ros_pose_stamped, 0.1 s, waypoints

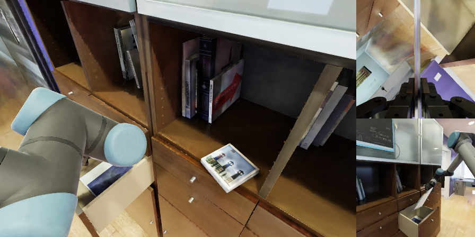R 575 -50 26, -1 85 -52, -68 -39 -62, 6. Camera 458 -510 430, 59 49 -64, 64 -77 0
pose: {position: {x: 0.5753, y: -0.0496, z: 0.0261}, orientation: {x: -0.813, y: 0.317, z: 0.185, w: 0.453}}
gripper: {position: 0.0055}

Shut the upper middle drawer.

pose: {position: {x: 0.5811, y: -0.0501, z: 0.0061}, orientation: {x: -0.816, y: 0.317, z: 0.181, w: 0.448}}
gripper: {position: 0.0004}
